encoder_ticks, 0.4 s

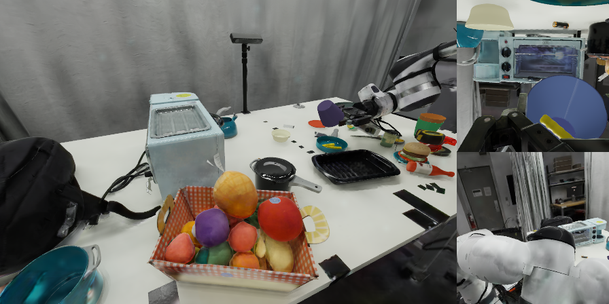R joints -64 82 43 -68 33 108 -129, 670 -192 125, 43 89 -16, -90 43 -2, 77. Camera 398 525 403, 67 -52 -53, -63 -78 -3
1316,2979,2539,1270,2429,3280,583,77

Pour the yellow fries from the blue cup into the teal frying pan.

1330,2995,2506,1301,2433,3257,581,37
